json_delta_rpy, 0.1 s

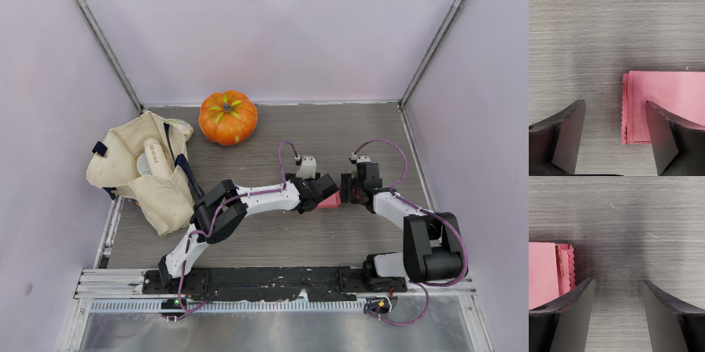R 291 -284 24, 60 1 -80, 2 -100 1, 50. L 296 -98 44, 72 2 -69, 1 -100 -1, 65. Camera -168 12 962, 50 1 -87, -1 -100 -2

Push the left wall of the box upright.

{"right": {"position": {"x": -0.9, "y": 1.3, "z": 5.6}}}
